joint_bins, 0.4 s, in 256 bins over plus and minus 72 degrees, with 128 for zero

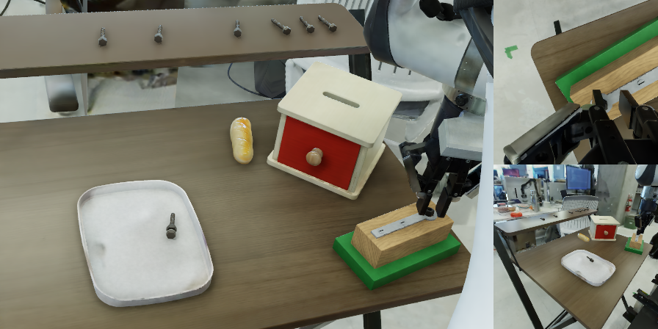R joints 3 33 -27 -116 24 142 -31, 539 -238 83, -3 2 -100, 17 99 1, 24. Camera -97 213 690, 74 -22 -63, -17 -98 15

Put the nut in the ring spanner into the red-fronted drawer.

127 128 129 128 127 128 129 65
